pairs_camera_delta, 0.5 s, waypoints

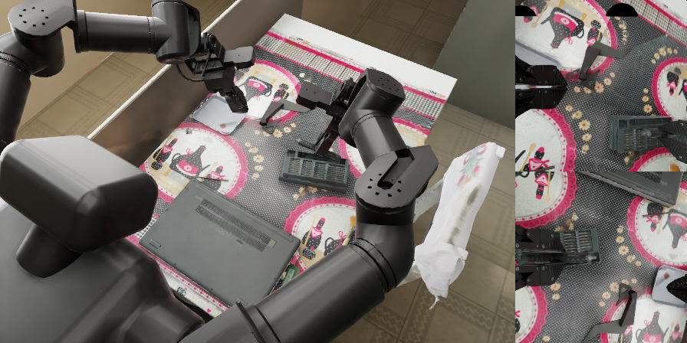R 168 -64 1009, -21 41 89, 32 -83 46, 17. L -45 -184 1084, 37 44 82, -16 90 -41, 3. Camera 933, 0 -53 -85

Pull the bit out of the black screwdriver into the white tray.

R: position x=+16 y=+3 z=+22 rotation rx=-0.6 ry=+6.8 rz=-10.4 grip=-17 | L: position x=-48 y=-28 z=+56 rotation rx=+6.1 ry=-11.3 rz=-2.1 grip=-3
